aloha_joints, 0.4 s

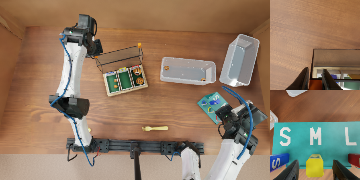R joints -38 61 52 -48 5 9, 204 -433 192, 37 -41 -83, -75 -66 -1, 39. L joints -5 131 138 -82 -6 -20, 491 231 188, 25 8 -96, 29 -96 -1, 16. Camera 156 9 862, 20 0 -98, 4 -100 0
[-0.095, 2.281, 2.407, -1.427, -0.100, -0.343, 0.17, -0.664, 1.057, 0.909, -0.838, 0.081, 0.151, 0.41]

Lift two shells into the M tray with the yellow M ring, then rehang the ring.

[-0.102, 2.285, 2.407, -1.443, -0.091, -0.334, 0.12, -0.669, 1.093, 0.861, -0.766, 0.076, 0.125, 0.40]
